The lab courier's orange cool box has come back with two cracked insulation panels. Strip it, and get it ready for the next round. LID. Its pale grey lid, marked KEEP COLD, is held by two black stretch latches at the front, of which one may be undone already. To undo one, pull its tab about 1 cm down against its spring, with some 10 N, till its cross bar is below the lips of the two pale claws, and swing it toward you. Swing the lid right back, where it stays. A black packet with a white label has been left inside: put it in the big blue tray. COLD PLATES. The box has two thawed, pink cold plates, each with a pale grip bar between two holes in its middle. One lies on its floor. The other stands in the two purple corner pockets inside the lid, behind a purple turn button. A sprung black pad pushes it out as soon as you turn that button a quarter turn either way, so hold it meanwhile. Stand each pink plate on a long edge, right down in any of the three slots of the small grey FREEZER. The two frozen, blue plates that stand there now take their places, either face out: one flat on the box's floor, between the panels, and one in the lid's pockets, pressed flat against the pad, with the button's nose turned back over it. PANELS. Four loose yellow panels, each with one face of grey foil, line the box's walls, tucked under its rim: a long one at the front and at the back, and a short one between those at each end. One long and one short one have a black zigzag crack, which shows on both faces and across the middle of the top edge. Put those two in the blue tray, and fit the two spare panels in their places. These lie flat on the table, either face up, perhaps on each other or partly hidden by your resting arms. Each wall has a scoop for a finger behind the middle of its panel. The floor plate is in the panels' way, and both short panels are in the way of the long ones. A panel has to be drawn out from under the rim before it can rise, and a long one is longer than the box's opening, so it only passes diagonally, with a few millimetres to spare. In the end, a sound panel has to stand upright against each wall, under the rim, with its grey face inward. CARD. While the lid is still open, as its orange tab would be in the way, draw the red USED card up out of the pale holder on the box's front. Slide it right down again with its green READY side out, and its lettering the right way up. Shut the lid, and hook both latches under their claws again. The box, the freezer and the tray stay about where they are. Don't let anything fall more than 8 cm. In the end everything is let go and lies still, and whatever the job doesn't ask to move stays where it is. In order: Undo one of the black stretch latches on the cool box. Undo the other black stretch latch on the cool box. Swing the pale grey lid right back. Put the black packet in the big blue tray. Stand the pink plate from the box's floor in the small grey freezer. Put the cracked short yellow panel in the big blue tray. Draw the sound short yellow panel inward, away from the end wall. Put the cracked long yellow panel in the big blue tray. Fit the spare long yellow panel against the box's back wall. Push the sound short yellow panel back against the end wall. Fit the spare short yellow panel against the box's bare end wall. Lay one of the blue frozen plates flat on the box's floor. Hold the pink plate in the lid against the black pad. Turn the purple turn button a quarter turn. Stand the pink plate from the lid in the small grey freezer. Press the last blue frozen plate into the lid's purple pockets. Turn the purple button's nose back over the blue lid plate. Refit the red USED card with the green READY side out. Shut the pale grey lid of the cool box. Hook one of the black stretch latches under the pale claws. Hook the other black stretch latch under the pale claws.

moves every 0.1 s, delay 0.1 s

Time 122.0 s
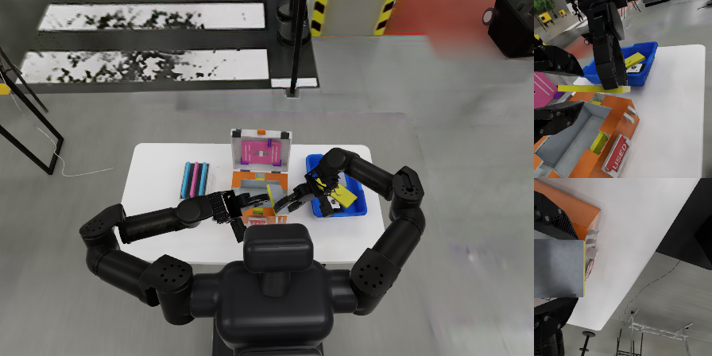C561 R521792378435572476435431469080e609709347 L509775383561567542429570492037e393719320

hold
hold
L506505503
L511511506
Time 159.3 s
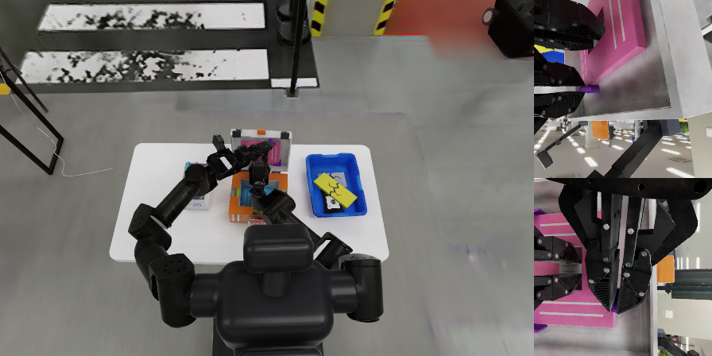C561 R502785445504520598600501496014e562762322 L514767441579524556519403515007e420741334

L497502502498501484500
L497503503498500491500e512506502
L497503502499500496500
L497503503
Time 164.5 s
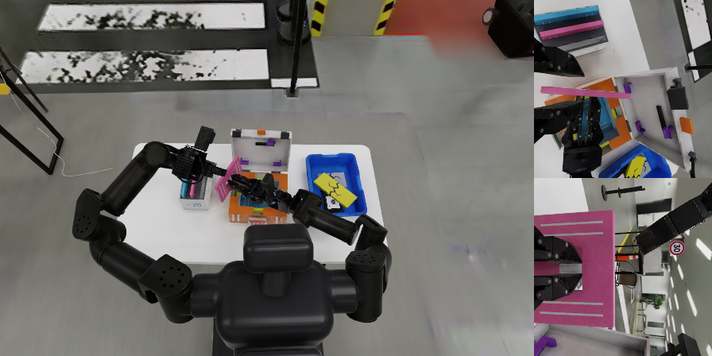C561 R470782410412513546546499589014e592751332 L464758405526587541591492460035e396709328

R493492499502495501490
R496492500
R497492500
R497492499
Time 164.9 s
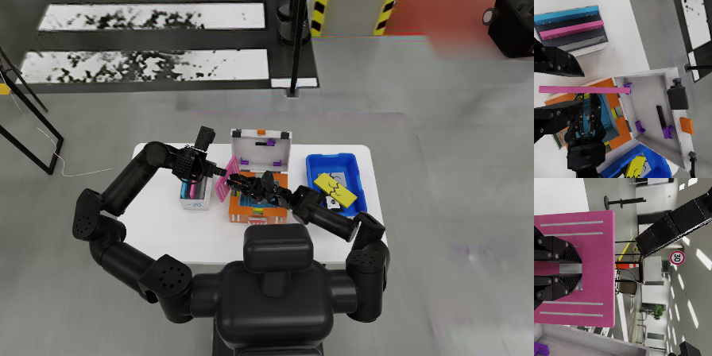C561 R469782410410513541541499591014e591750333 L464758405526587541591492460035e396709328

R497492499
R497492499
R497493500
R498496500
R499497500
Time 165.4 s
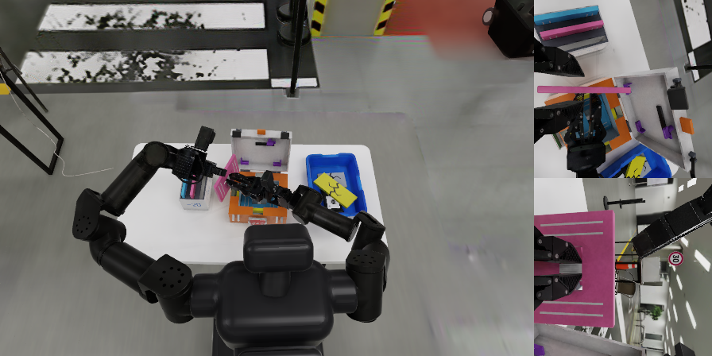C561 R468781410409512541541498591014e591750334 L464758405526587541591492460035e396709328

hold
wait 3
L502507503
L504514505500501499500
L506520506
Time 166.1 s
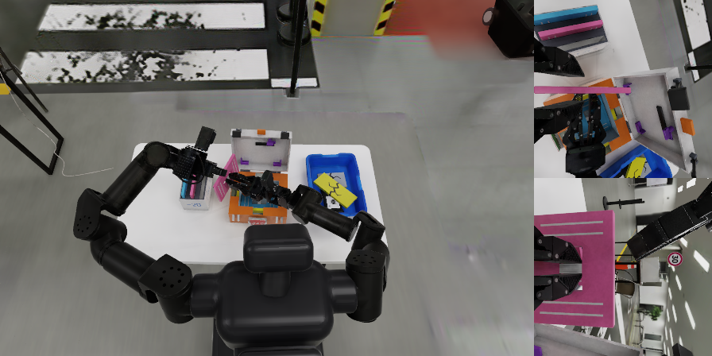C561 R468780410409511541541498591014e591750334 L465760406527587541591492459035e396710328

L506521508
L507518507
L505514507
L502507504500500499465
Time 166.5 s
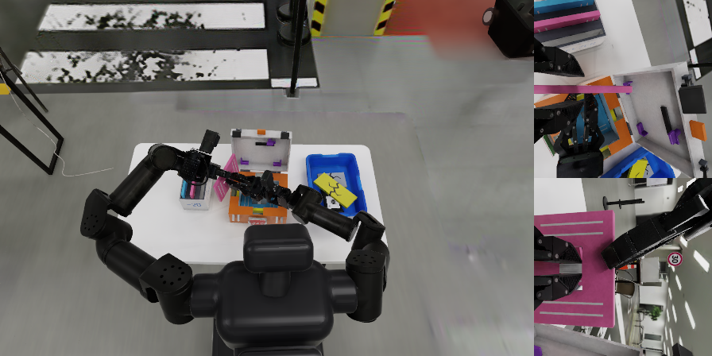C561 R468780410409511541541498591014e591750334 L467768408527587541591491458035e398714329

L501502501500500499465
L500499501501499499476
L500499501501499500489
L500499501500500500489
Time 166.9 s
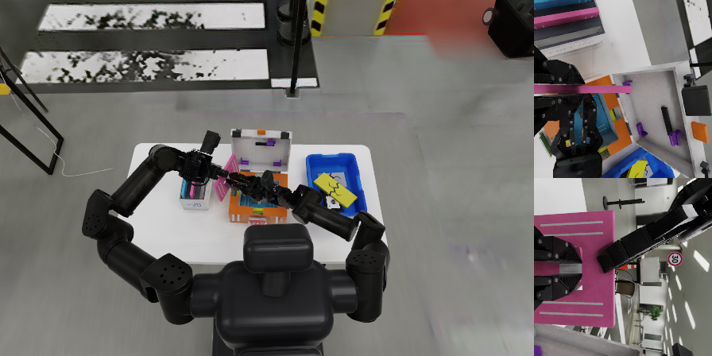C561 R468780410409511541541498591014e591750334 L468769409528587541591491459012e399715330

L500499501500500500489
hold
hold
hold
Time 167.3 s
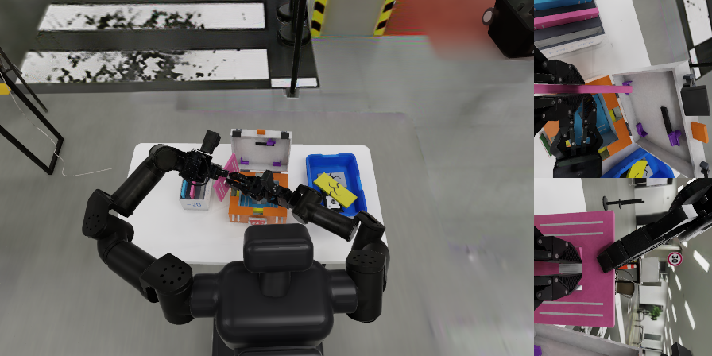C561 R468780410409511541541498591014e591750334 L468769409528587541591491459012e399715330

hold
R499501499500500500518
R499501499500500500518
R500501499499500500515
R501502500499501500506
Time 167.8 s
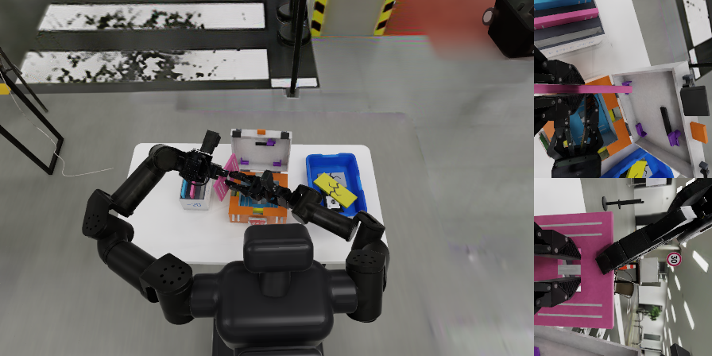C561 R468779410409511541541498591028e591750334 L468769409528587541591491459012e399715330

R501502500
hold
hold
hold
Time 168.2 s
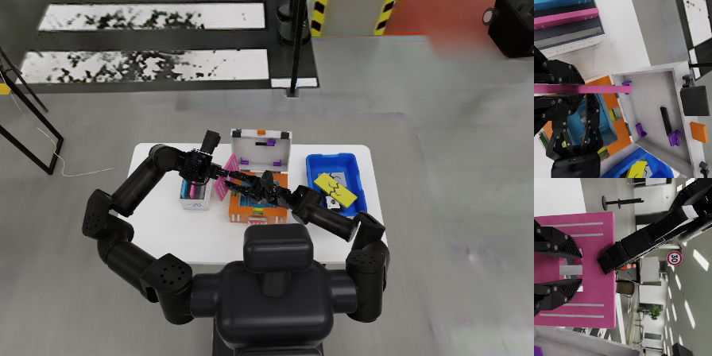C561 R468780410410511541541499591031e592750333 L468769409528587541591491459012e399715330

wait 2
R512499495
R524497490
R543496486 L493499503500497501490
R555494482499500499500 L486499506499494501490
R565498488497502496500 L470497513498488503490
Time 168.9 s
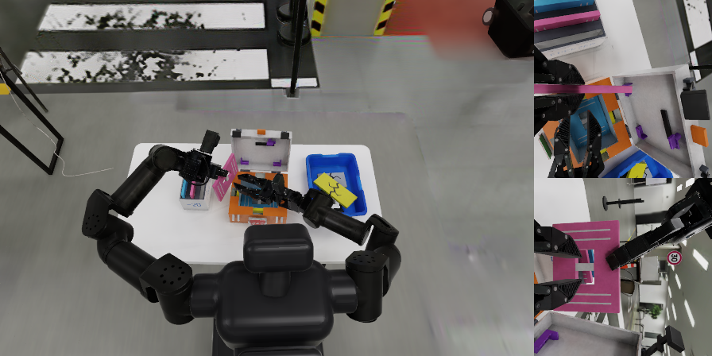C561 R485779405410513542542499591031e605745327 L465769410525588541592491462012e399714330

R566497493496503495500 L457496518497482505490
R568498496496503495500e542475471 L453495521497480505490
R568498496496503495500e537475470 L453496520497481505490
R569499497495504495500 L465509515498486504490
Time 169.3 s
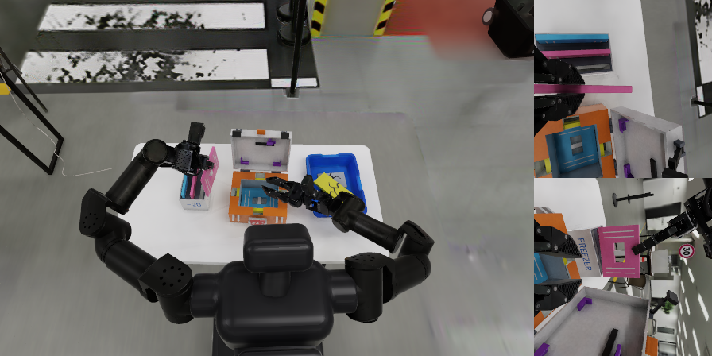C561 R510779403413521544546501589031e622736318 L449768417509590542599497485012e398712330

R569499497496503494500 L479521510499491502490
R561499498497503495500 L492526503499496501490
R555500498497503496500 L498524500
R537500498497502497500 L502513500
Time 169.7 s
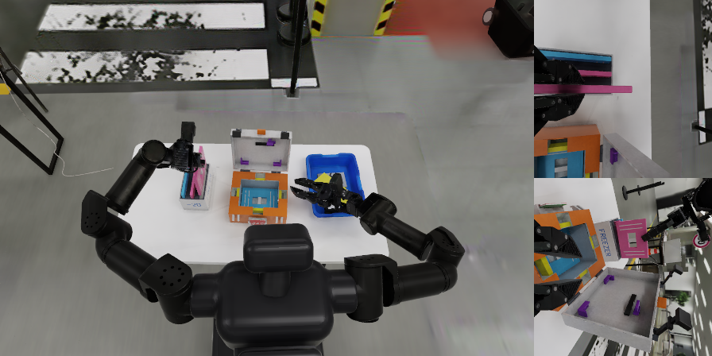C561 R538779402417530547550502587031e633723309 L440775420501591541600500497012e399713330

R524500500498501497500 L502505499
R509499499
R503499501
hold
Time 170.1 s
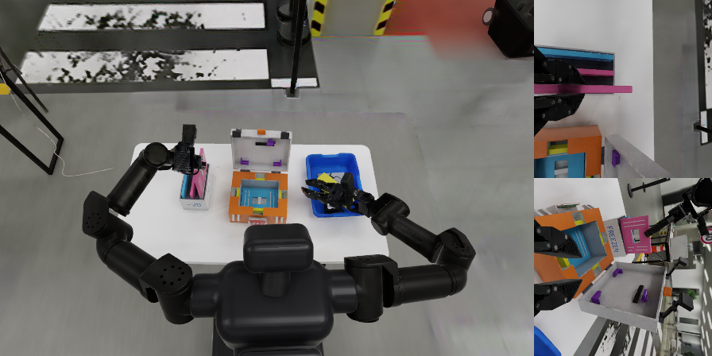C561 R546779401419534547551503586031e636718306 L441777420501591541600500497012e398714329

hold
L500498497
L499496493
L498502495
L499509499
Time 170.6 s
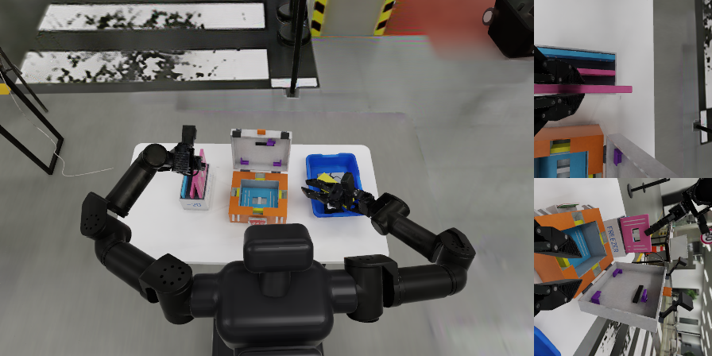C561 R546779402419534547551503586031e636718306 L441777419501591541600500497012e398714329

L500509502
L501504505
L500505502501501500490
L500507498503501500490
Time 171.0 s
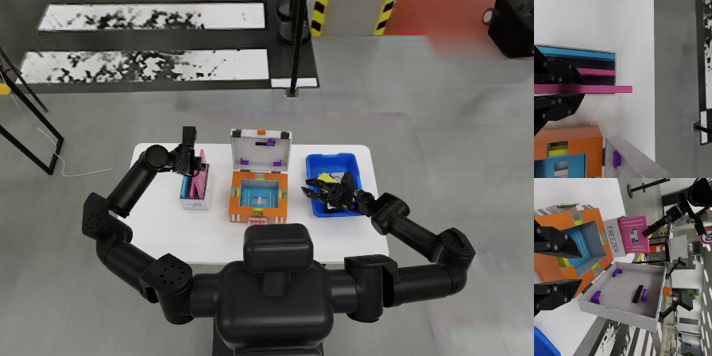C561 R546779402419534547551503586031e636718306 L441780420502591542600500496012e398716328

L499514495503500500490
L500519494503500500490
L500524495
L500526495501500500490
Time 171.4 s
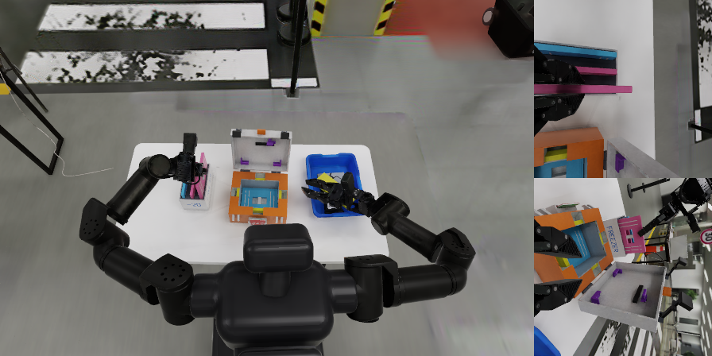C561 R546779402419534547551503586031e636718306 L441785418502589546600500496012e396718325

L499531496
L499536497
L500532498
L500525498
